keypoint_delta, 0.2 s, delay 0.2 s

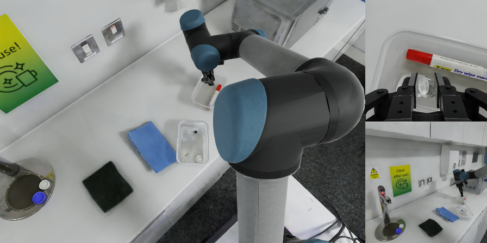R 111 758 590, 30 95 -5, -19 1 -98, 17. Camera 832, -1 88 47, 100 1 0

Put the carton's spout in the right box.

R498537500497500482503499516
